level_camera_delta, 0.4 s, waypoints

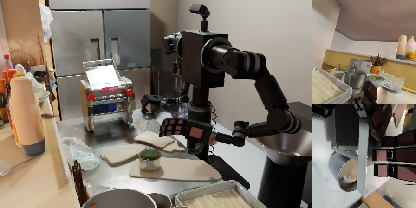R -66 901 2240, -36 36 -86, -92 5 40, 25, tips -24 92 160, -27 136 163, -40 133 119, -37 152 94. L 156 715 1324, -71 65 -27, 61 76 22, 122, tips -34 -91 164, 69 -223 214, 65 -250 188, 61 -267 155. Camera 922, 0 34 94, 100 0 0

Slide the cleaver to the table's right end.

R465501593500481501499t500500500i500500500m500500500r500500500 Lt500500500i500500500m500500500r500500500
